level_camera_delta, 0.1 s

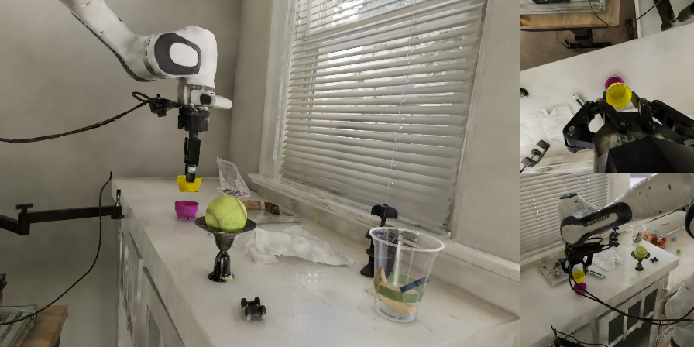R -161 139 851, 0 100 -3, -25 3 97, 57. Camera 241, 1 13 99, 100 -9 0

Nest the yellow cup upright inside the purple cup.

R500517494503499499461
